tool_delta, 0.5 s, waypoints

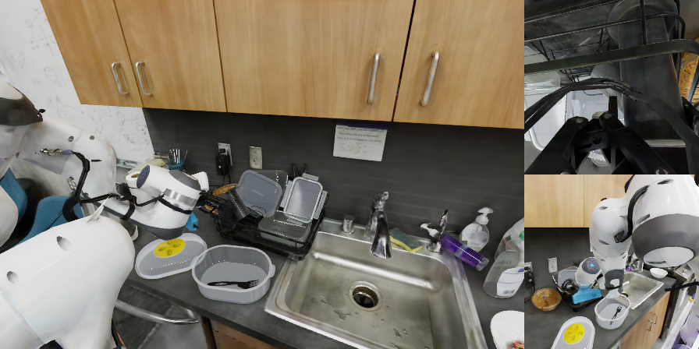R -178 546 795, 49 68 54, -73 0 68, 58. Camera 697, -3 47 88, 100 6 0

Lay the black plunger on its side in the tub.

R490498491499500499459
